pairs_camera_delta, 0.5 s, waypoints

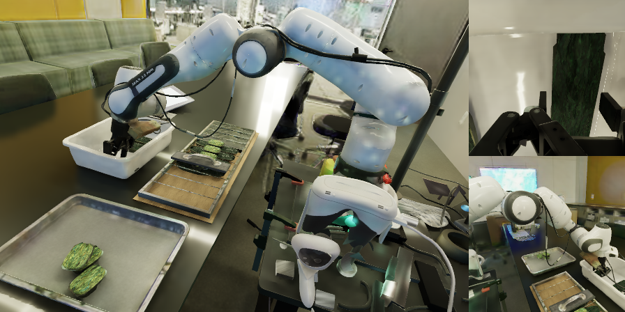R -433 15 969, -32 85 41, -30 32 -90, 59. Camera 586, 12 -86 -50

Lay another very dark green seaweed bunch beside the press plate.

position x=-9 y=+18 z=+7 rotation rx=+0.5 ry=-1.1 rz=+1.0 grip=-1
